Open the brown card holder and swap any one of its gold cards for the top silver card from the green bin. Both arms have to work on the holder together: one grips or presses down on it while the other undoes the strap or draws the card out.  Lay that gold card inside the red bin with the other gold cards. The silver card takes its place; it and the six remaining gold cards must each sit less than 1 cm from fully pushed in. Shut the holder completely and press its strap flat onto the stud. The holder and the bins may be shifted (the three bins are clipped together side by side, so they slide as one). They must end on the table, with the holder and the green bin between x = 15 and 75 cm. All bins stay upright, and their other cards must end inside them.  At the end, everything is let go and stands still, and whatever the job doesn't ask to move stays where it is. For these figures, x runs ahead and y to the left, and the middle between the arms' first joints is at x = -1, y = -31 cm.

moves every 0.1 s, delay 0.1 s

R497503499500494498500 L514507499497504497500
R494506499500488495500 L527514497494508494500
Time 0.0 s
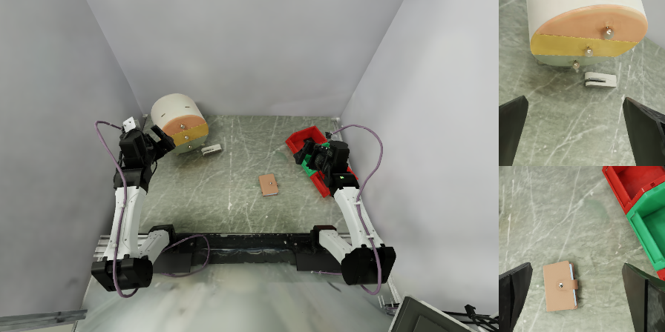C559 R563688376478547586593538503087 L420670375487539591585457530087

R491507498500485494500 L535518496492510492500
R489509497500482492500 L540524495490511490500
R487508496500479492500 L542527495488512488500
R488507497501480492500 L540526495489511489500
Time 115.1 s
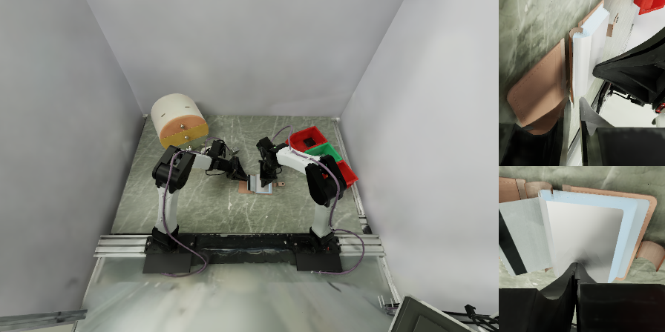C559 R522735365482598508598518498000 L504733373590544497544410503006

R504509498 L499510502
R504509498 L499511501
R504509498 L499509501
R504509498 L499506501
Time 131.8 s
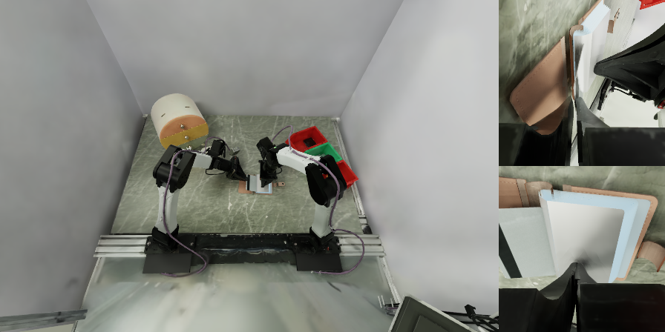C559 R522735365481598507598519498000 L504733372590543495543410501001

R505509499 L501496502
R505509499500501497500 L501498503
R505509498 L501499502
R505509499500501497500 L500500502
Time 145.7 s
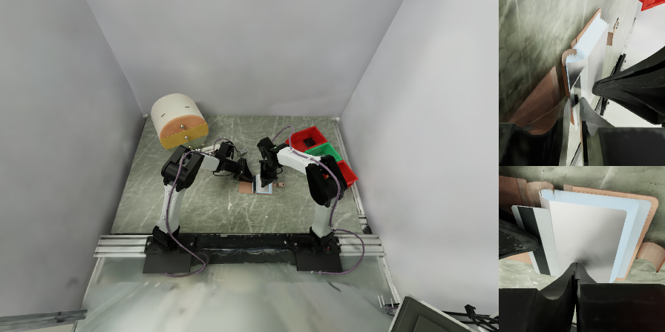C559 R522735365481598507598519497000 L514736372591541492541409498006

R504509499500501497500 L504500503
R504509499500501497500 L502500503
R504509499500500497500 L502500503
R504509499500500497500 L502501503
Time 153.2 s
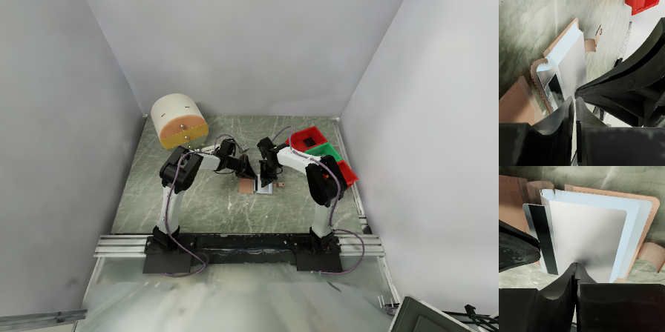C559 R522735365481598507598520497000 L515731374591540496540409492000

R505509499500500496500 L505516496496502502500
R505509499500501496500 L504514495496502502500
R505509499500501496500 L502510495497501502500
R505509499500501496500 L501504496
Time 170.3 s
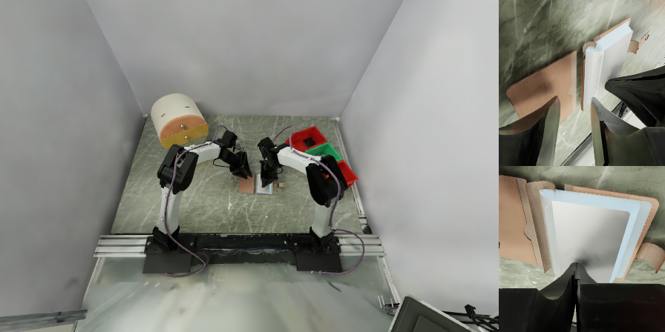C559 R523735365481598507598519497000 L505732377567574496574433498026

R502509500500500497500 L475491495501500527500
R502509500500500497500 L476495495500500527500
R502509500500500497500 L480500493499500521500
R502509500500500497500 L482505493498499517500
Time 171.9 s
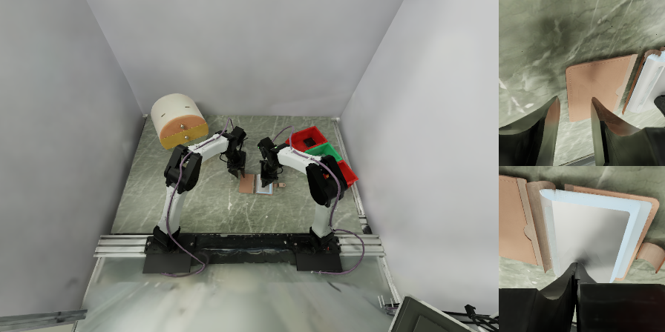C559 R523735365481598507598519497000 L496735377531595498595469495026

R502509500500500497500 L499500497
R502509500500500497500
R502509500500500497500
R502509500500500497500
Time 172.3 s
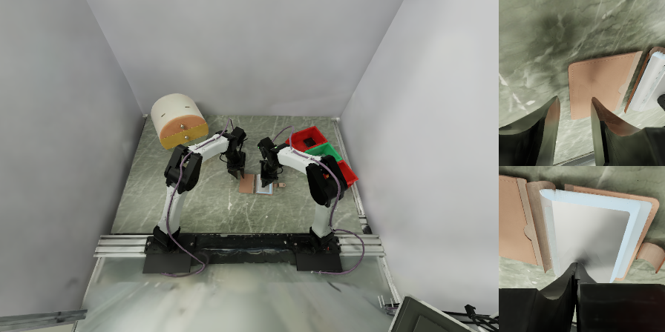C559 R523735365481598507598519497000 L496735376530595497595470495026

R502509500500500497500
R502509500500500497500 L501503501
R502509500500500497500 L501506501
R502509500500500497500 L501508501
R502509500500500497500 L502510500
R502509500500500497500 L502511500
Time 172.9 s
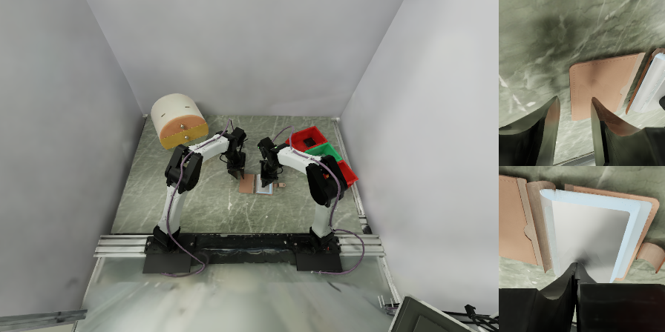C559 R523735365481598507598519497000 L496736376529595496595470495026

R502509500500500497500 L502511500
R502509500500500497500 L502509500
R502509500500500497500 L501508500
R502509500500500497500 L500507499
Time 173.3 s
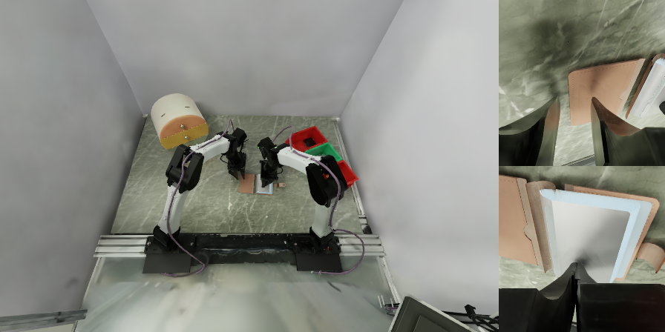C559 R523735365481598507598519497000 L497737377530595497595470495026

R502509500500500497500 L499507498
R502509500500500497500 L499506498
R502509500500500497500 L499506498
R502509500500500497500 L499506498
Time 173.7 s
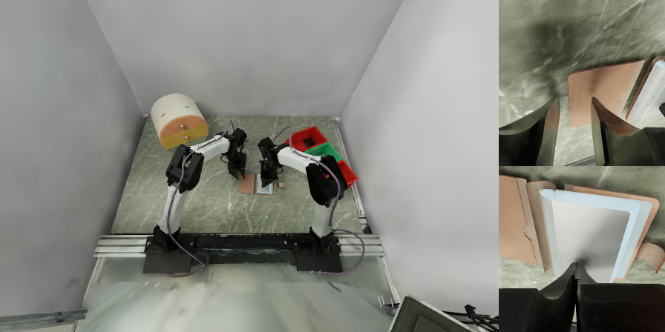C559 R523735365481598507598519497000 L497737377530595497595470495026

R502509500500500497500 L499504498
R502509500500500497500 L499503498
R502509500500500497500 L499503499
R502509500500500497500 L504503498
R502509500500500497500 L509503498
R502509500500500497500 L513503498
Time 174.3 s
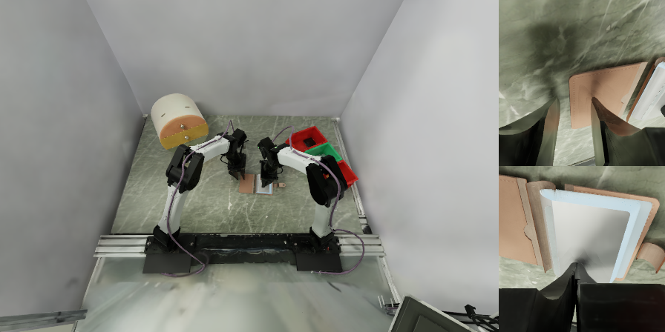C559 R523735365481598507598519497000 L497738377530595497595470496026

R502509500500500497500 L515503498
R502509500500500497500 L517503498
R502509500500500497500 L500500500
R502509500500500497500 L500500500
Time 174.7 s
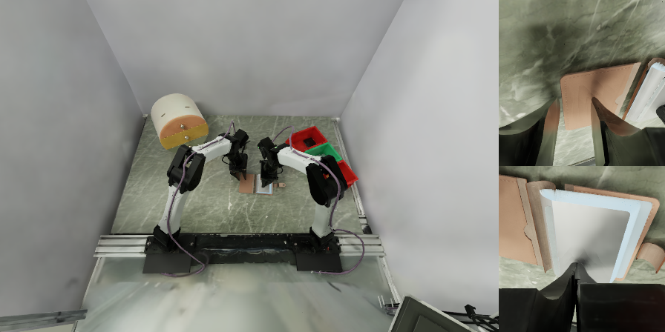C559 R523735365481598507598519497000 L499738376529596497595471496026

R502509500500500497500
R502509500500500497500
R502509500500500497500
R502509500500500497500
R502509500500500497500
R502509500500500497500
R502509500500500497500
R502509500500500497500
R502509500500500497500 L503500500
R502509500500500497500 L506499499
R502509500500500497500 L507499499
R502509500500500497500 L509499500
R502509500500500497500 L512499499
R502509500500500497500 L514499499
R502509500500500497500 L513499499
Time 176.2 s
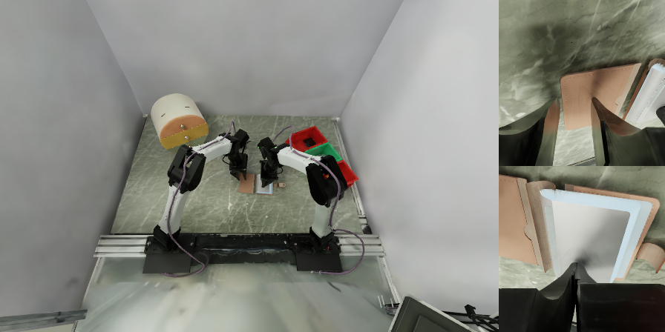C559 R523735365481598507598519497000 L499738376528596497596472496026

R502509500500500497500 L513499499
R502509500500500497500 L513499500
R502509500500500497500 L513499499
R502509500500500497500 L513499499
R502509500500500497500 L513499499
R502509500500500497500 L513499499
R502509500500500497500 L513499499
R502509500500500497500 L515497499
R502509500500500497500 L517495499
R502509500500500497500 L517495499
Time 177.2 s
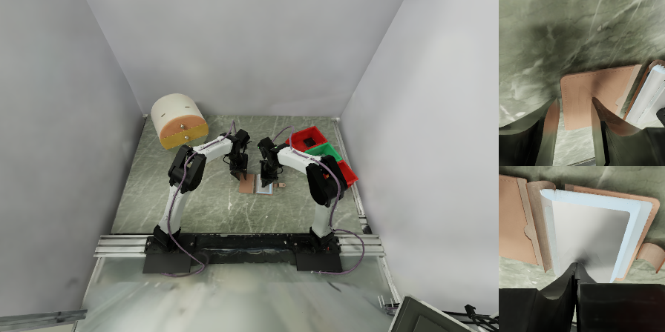C559 R523735365481598507598519497000 L499738376527596497596473497027

R502509500500500497500 L517495499500501497500
R502509500500500497500 L517495499500500496500
R502509500500500497500 L517495499500500496500
R502509500500500497500 L517495499500501495500
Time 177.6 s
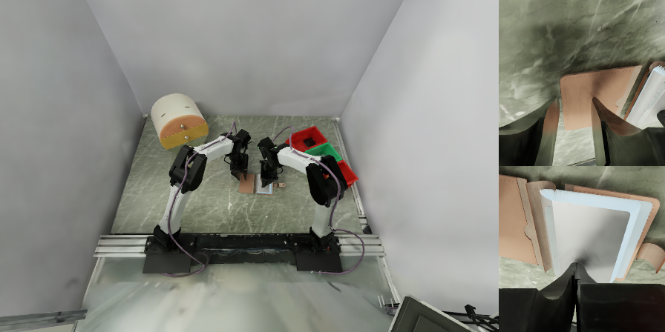C559 R523735365481598507598519497000 L499738376525597498597475497027

R502509500501500497500 L517495499500501495500
R502509500500500497500 L517495499500501495500
R502509500500500497500 L517495499500501495500
R502509500500500497500 L517494499500501495500
R502509500501500497500 L518492499500501495500
R502509500501500497500 L518493499500501495500
R502509500500500497500 L518493499500501495500
R502509500500500497500 L518493499500501494500
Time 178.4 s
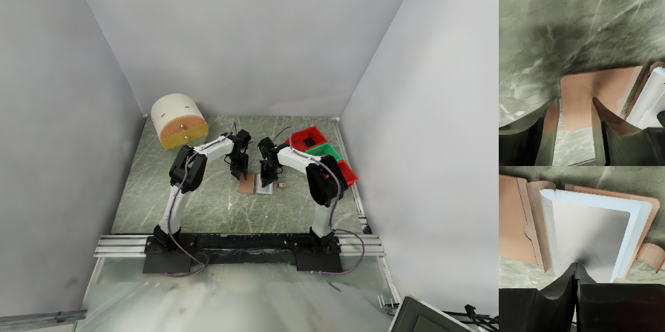C559 R523735365481598507598519497000 L499738376525597498597475497027

R502509500500500497500 L518493499500501494500
R502509500500500497500 L517486500499501494500
R502509500500500497500 L515480500499501494500
R502509500501500497500 L514473500500501494500
R502509500500500497500 L513468500500501493500
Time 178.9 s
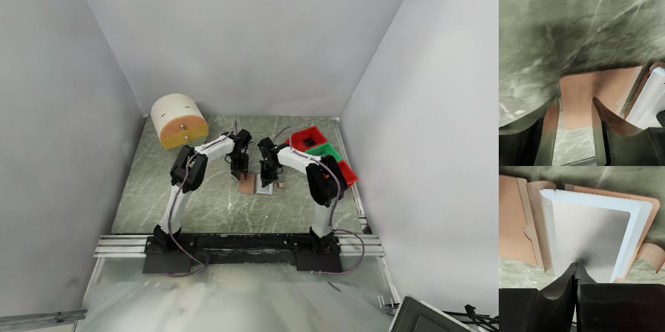C559 R523735365481598507598519497000 L499738376523597497597476497028

R502509500500500497500 L513471500501501493500
R502509500500500497500 L513475500501501493500
R502509500501500497500 L516474500501501489500
R502509500501500497500 L518469500501501485500
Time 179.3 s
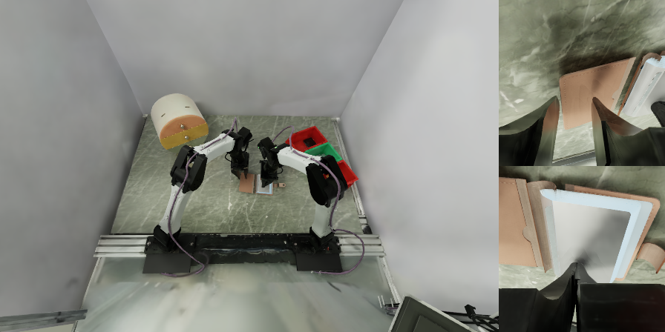C559 R523735365481598507598519497000 L499735376523597496597477497028

R502509500500500497500 L523466500501501481500
R502509500500500497500 L528462499501501477500
R502509500501500497500 L531461499501501475500
R502509500501500497500 L533461499501501474500
R502509500500500497500 L536461499502502474500
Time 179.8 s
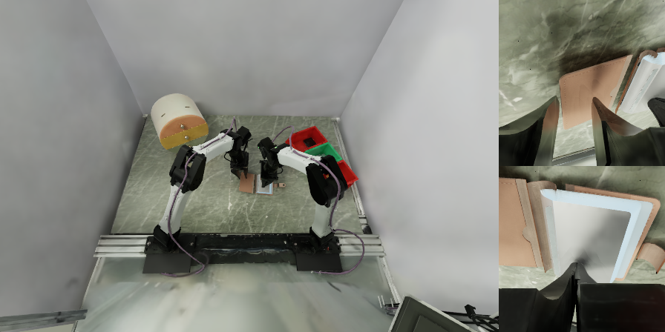C559 R523735365481598507598519497000 L499734376526596495596474498028

R502509500500500497500 L538462498502502474500
R502509500501500497500 L537464498502502475500
R502509500 L536466498501502476500
R502509501 L535466498501502477500
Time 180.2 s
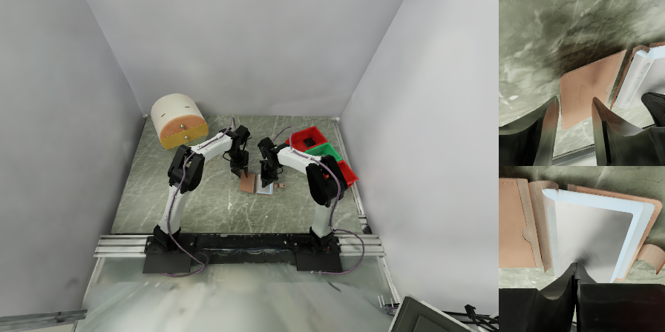C559 R523735364481598506598519497000 L500732377530595496595470498028

R501509501 L534467497501502478500
R501509501 L533468497501502478500
R501509501 L533468496501502479500
R501509501 L532468496501502479500
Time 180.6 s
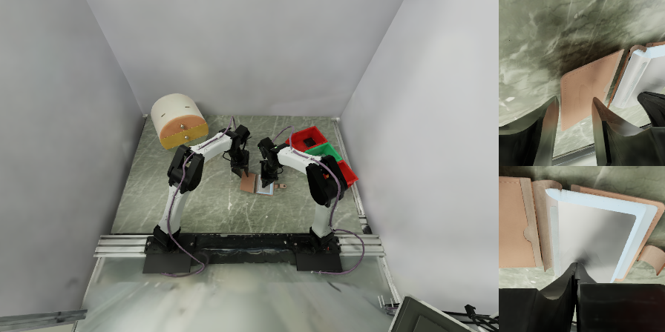C559 R523735364482598506598518497000 L501732377532595496595468498028

R501509501 L531469496500502480500
R501509502 L530469495500502480500
R500509502 L529470495500502481500
R500509502 L529470495500502481500
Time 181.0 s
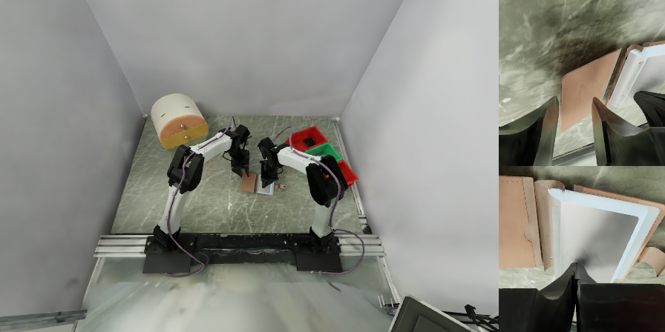C559 R523735364482598506598518497000 L502731377534594497594466498028

R500509502 L528471495500502482500
R500509502 L522474496501503485500
R500509502 L507478499502501492500
R500509502 L497482503503500496500
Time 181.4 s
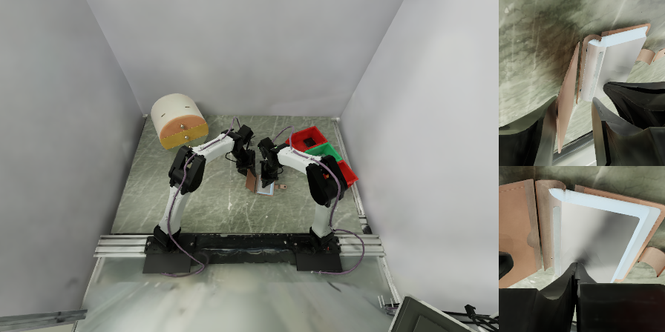C559 R523735364482598506598518497000 L511728374548588493588452497028

R500509502 L493486503503499499500
R500509502 L492493504
R500509502 L492501504
R500509502 L493508502
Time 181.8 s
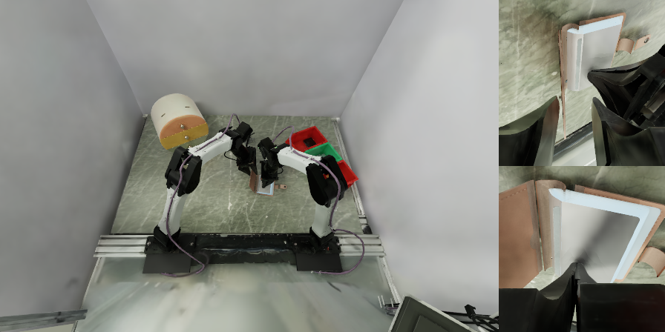C559 R523735364482598506598518497000 L511722375551586496586449496028

R500509502 L494509500
R500509502 L496509499
R500509502 L497507499
R500509502 L498506500
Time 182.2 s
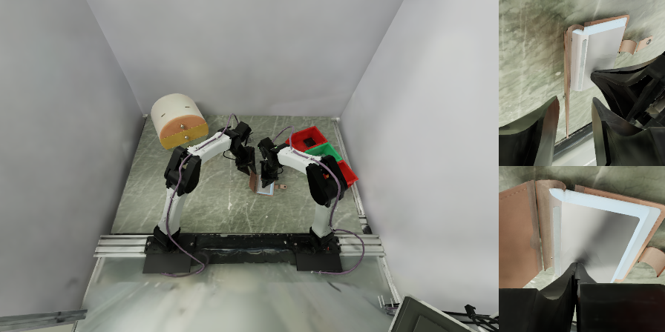C559 R523735364482598506598518497000 L510723375551586496586449496028

R500509502 L498506500
R500509502 L498505500
R501509502 L499505499
R500509502 L499504499
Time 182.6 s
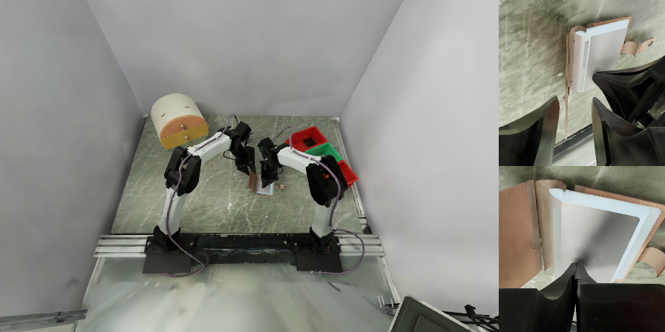C559 R523735364482598506598518497000 L510723375550587496587450496028

R500509502 L500504499
R500509502 L500504499
R500509502 L501503499
R501509502 L501503500
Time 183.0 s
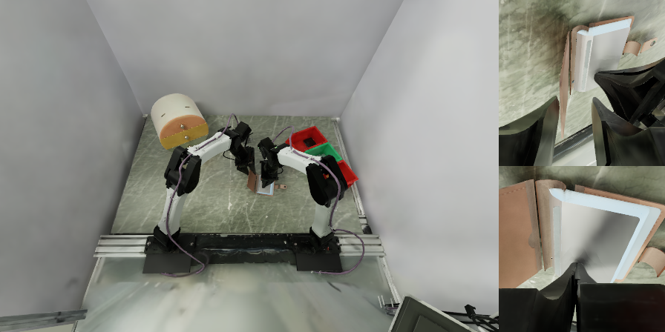C559 R523735364482598506598518497000 L510723375549587496587451496028

R500509502 L501502500
R501509502
R500509502
R500509502 L501498501
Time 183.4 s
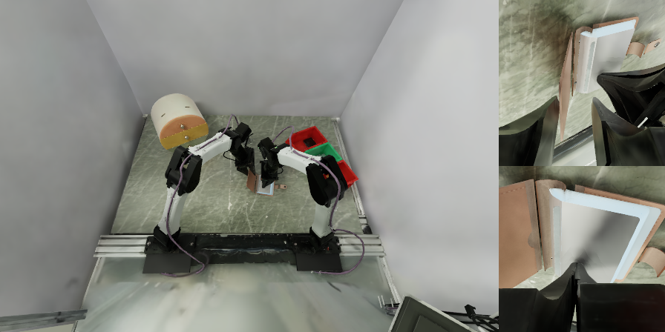C559 R523735364482598506598518497000 L509724375548587495587452497028

R501509502 L501498501
R500509502 L501498501500502495500
R501509502 L501499502500505490500
R501509502 L502499503499507486500
R501509502 L502500503499507483500
R500509502 L502500502499506486500
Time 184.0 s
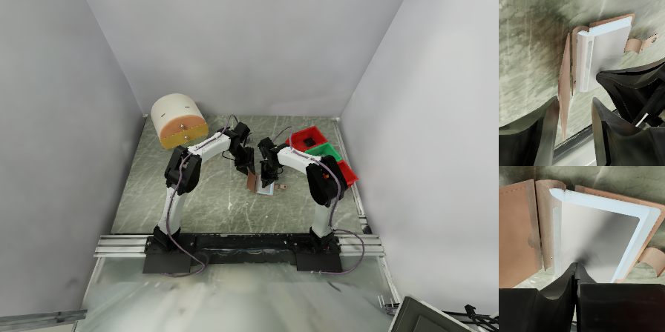C559 R523735364482598506598518497000 L509724376554584493584445493028

R501509502 L503501500499504489500
R501509502 L507498498499503494500
R501509502 L510498498500502498500
R501509502 L509498498
